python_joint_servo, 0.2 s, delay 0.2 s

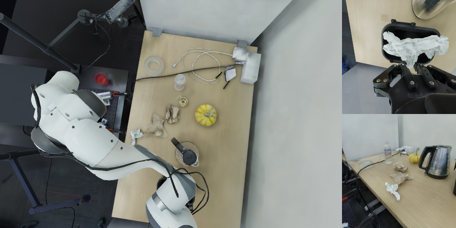R joints -17 31 -22 -82 6 114 41, 580 -417 212, -3 -11 -99, 99 16 -5, 29. Camera 515 -94 1058, -1 11 -99, 99 11 1
arm.servo_j([-0.290, 0.539, -0.390, -1.430, 0.109, 1.992, 0.720])
arm.gripper.move(0.029)

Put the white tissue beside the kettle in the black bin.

arm.servo_j([-0.292, 0.544, -0.385, -1.449, 0.113, 2.013, 0.718])
arm.gripper.move(0.000)
